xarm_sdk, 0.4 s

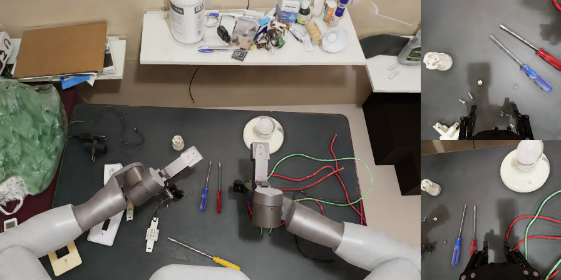R 408 -130 101, 51 12 -85, -4 -99 -17, 26. L 427 84 53, 30 -23 -93, -81 -57 -12, 62. Camera 48 -16 1198, 42 -1 -91, -2 -100 0
right.set_servo_cartesian([408.5, -130.0, 101.1, -168.8, -30.1, -7.9])
right.set_gripper_position(315)
left.set_servo_cartesian([426.5, 84.2, 53.5, -172.5, -20.7, -57.5])
left.set_gripper_position(747)

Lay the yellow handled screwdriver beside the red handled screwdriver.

right.set_servo_cartesian([408.6, -129.9, 101.3, -168.8, -30.1, -8.0])
right.set_gripper_position(324)
left.set_servo_cartesian([444.4, 128.9, 58.6, -173.4, -11.1, -72.5])
left.set_gripper_position(753)
